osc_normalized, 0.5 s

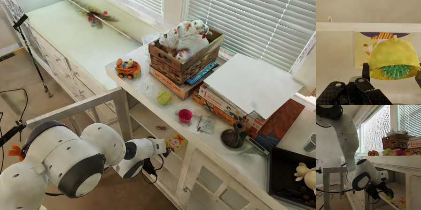R 671 -122 98, 65 -12 -75, 19 98 1, 56. Camera 204 -373 1081, 54 34 -77, 53 -85 0

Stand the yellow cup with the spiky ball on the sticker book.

[0.314, -0.062, -0.134, -0.010, -0.042, -0.032, 0.64]
